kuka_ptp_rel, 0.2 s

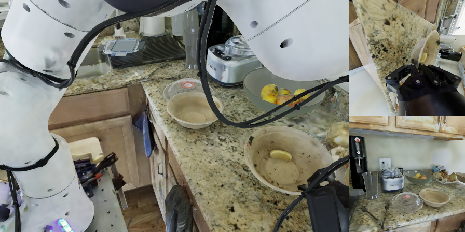R joints -24 37 -20 -102 54 94 -62, 508 -227 121, 16 77 -62, 7 62 78, 12. Camera 90 -454 611, 32 73 -60, 92 -40 0

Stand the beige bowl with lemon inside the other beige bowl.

PTP_REL {A1 0.09, A2 -0.19, A3 -0.01, A4 -0.26, A5 -0.03, A6 0.29, A7 -0.08}
GRIP(10.9)
